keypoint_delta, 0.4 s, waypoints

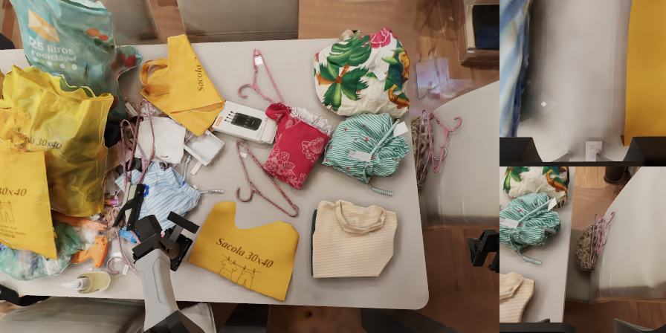R 491 834 10, 0 70 71, 100 -1 1, 74. L -328 1042 -45, -1 100 1, 88 1 -47, 31. Camera 1057, -8 97 24, 100 8 0

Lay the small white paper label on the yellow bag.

R500500500500501500500501500 L506501492508498493499501497
